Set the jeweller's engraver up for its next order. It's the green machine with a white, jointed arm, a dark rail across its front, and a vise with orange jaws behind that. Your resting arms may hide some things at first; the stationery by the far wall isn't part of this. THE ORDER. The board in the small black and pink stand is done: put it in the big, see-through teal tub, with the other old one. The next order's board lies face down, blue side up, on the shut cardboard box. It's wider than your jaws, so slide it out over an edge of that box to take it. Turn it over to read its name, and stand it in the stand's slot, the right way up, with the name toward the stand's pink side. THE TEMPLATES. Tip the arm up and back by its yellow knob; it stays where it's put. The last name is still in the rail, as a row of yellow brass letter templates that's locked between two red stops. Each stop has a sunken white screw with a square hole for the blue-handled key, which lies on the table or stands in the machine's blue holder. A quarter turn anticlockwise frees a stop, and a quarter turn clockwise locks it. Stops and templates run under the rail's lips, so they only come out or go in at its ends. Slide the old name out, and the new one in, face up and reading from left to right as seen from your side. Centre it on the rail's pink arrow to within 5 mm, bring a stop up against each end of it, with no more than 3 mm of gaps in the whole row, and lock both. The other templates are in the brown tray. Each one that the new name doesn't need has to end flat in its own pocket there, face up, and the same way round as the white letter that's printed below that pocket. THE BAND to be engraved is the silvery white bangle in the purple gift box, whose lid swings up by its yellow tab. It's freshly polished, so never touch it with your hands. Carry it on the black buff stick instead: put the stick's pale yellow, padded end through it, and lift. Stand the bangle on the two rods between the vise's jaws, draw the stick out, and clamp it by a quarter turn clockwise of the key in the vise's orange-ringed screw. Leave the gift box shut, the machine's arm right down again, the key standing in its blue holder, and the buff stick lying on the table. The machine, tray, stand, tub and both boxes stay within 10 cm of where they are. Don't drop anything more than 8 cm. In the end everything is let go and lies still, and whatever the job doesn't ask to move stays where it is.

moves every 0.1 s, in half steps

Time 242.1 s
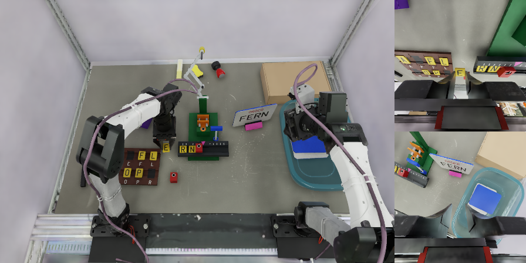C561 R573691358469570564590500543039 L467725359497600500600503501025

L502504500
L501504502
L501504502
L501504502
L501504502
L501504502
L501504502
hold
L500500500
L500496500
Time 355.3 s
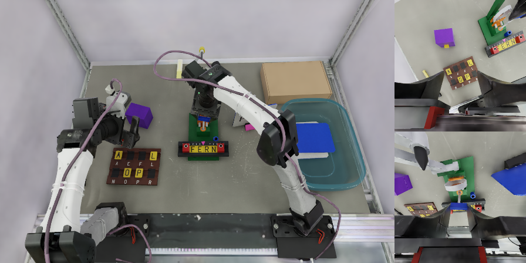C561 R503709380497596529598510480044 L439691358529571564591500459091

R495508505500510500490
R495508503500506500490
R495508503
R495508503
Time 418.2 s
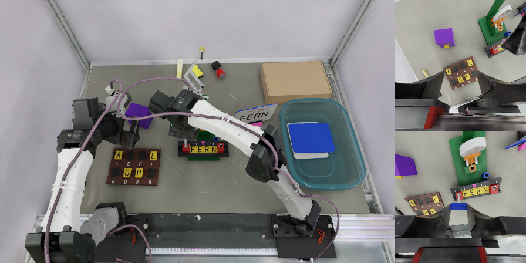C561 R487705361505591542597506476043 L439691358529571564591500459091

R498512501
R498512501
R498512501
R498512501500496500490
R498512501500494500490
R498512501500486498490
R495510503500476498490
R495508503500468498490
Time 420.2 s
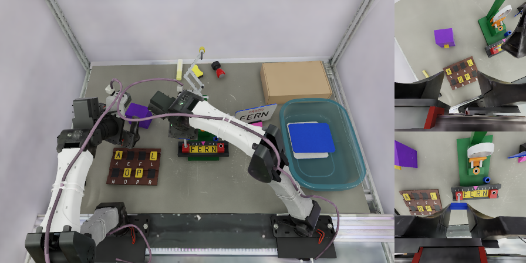C561 R486705361501590543600503491043 L439691358529571564591500459091

R500442500499490504490
R502440499501490504490
R504442499500490506490
R504454499501490504490
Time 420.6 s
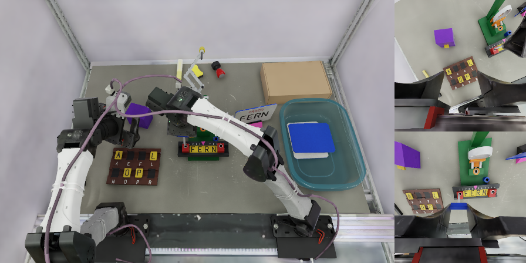C561 R486702361501590543600503491043 L439691358529571564591500459091

R509464498501490504490
R507466498501488504490
R509468498501488504490
R513460499503476505490
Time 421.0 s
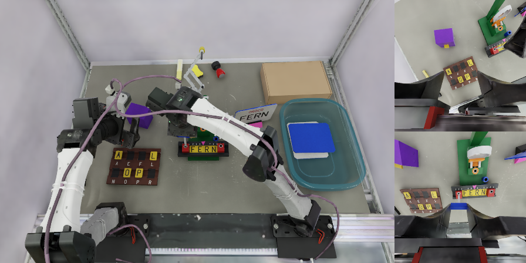C561 R486703361502591542600501493043 L439691358529571564591500459091

R519454499502468507490
R529444499504448509490
R542436498504434507490
R556432498505418505490
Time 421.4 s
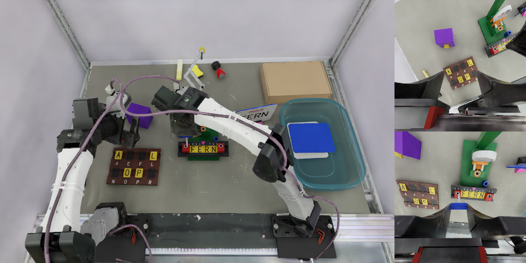C561 R489702360494591540599502512043 L439691358529571564591500459091

R567432494506406501490
R556436500508400508490
R542438504511396515490
R536442503512394517490
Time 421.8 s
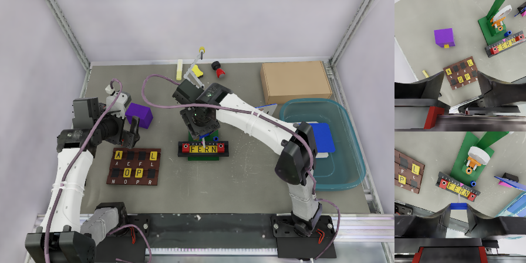C561 R502700359484594531587499549043 L439691358529571564591500459091

R532446502512392519490
R532452502512392517490
R535454501512392517490
R535460499512392517490
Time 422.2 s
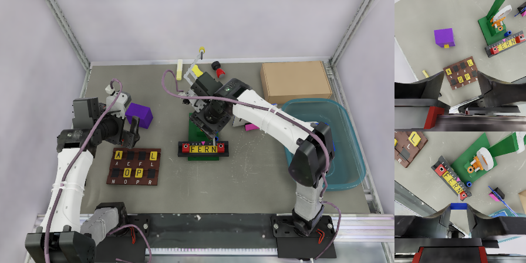C561 R510699359471594519558502581043 L439691358529571564591500459091

R536466495512394517490
R533472492510404517490
R529476485508414517490
R514478485508436517490
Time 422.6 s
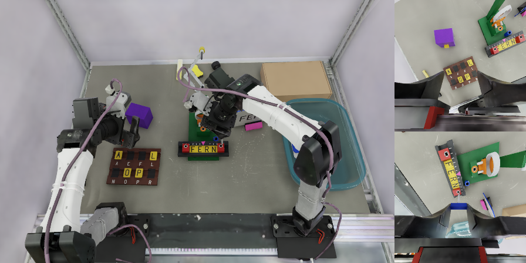C561 R517701360465594506524503597043 L439691358529571564591500459091

R504480484508456517490
R495480486508472517490
R492478490508480518490
R489480493508486518490
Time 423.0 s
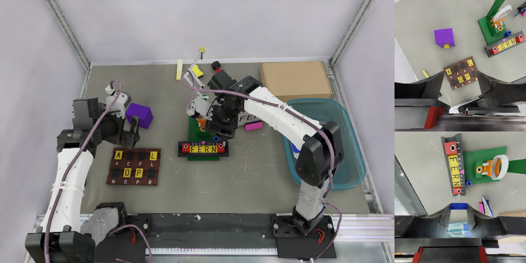C561 R518703359464593502513502599043 L439691358529571564591500459091

R489484495506488518490
R488486497506490516490
R486488497504492516490
R486488499504492516490
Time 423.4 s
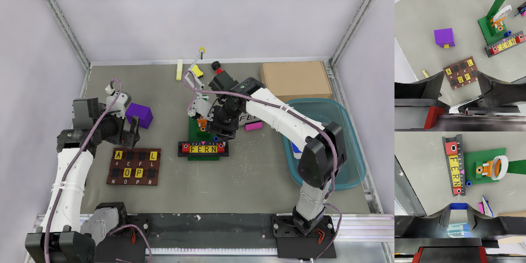C561 R519703359463593503512501599043 L439691358529571564591500459091

R486488499502492515490
R486488499503492513490
R486488499503492513490
R486488499503492513490
R486488499503492513490
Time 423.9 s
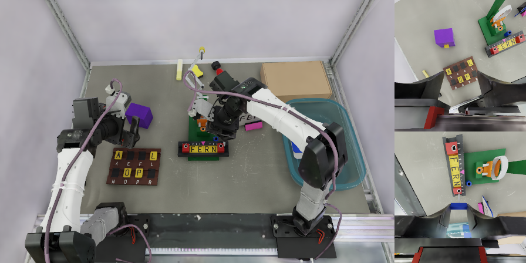C561 R519703359462593503511501599043 L439691358529571564591500459091

R486488499503494513490
R486488499501494511490
R492490500502498507490
R498490501
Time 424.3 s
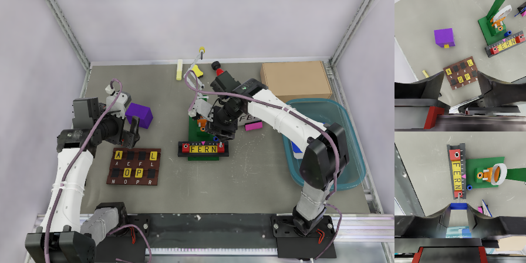C561 R516702358457590501507502600043 L439691358529571564591500459091

R503490503
R506492501
R506492500
R506492500
R506492501
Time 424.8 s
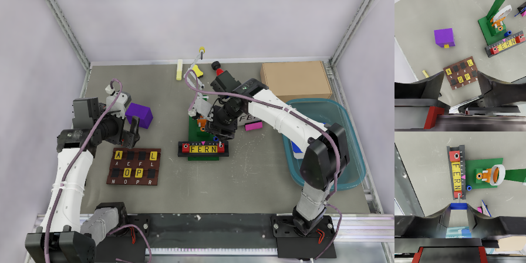C561 R516702358456590502507501600043 L439691358529571564591500459091

R508494502
R506498501
R506500501
hold
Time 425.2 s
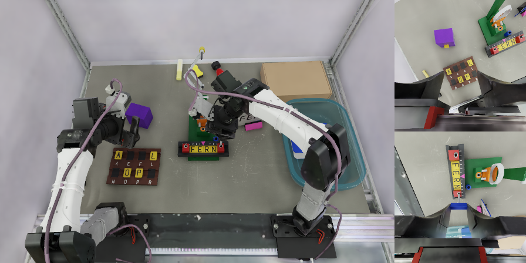C561 R517702359457590503508500600043 L439691358529571564591500459091

hold
hold
hold
hold
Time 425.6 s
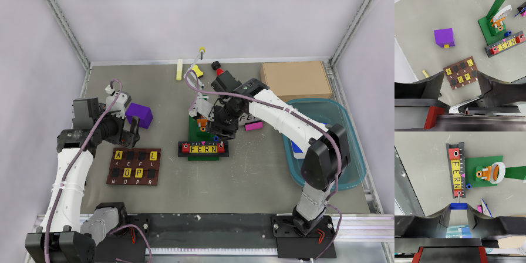C561 R517702358458591503508501600043 L439691358529571564591500459091

hold
R495498503
R495502503
R498502501
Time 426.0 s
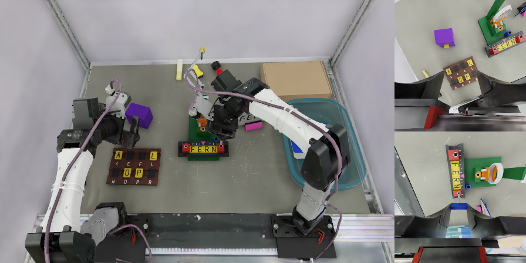C561 R517701359457590503508500600043 L439691358529571564591500459091

R498504501
R498506500
R498506500
R498506500
R500506500
R500506502
R500506502
R498506500
R498506500
R498504500
R500504502
R500504502
R500506502
R498506500
R498508500
R498510500499498498490
R500514502
R500516500495500497490
